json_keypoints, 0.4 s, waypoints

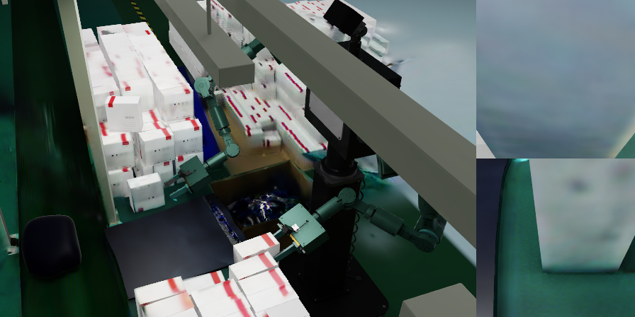R 537 -304 72, 91 3 -41, 4 -100 0, 80. L 356 311 227, 90 10 -41, 11 -99 0, 61. Camera 873 1409 1403, -28 -77 -56, -94 35 0
{"right": {"points": [427.4, -307.6, 121.1, 535.0, -253.7, 71.9, 538.7, -353.6, 72.1]}, "left": {"points": [246.9, 298.3, 276.8, 360.0, 270.4, 227.1, 351.1, 350.7, 227.3]}}

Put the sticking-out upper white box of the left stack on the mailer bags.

{"right": {"points": [427.1, -316.2, 122.9, 533.7, -260.4, 73.7, 539.2, -360.3, 74.0]}, "left": {"points": [245.8, 295.0, 281.3, 358.6, 275.9, 233.5, 351.6, 338.2, 233.3]}}
